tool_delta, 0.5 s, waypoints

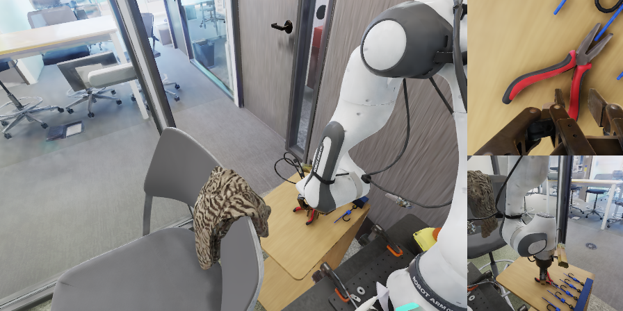R 239 793 504, -3 100 -1, 92 3 -39, 32. Camera 840, -6 67 74, 100 9 0

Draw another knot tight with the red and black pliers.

R510481483500499569553
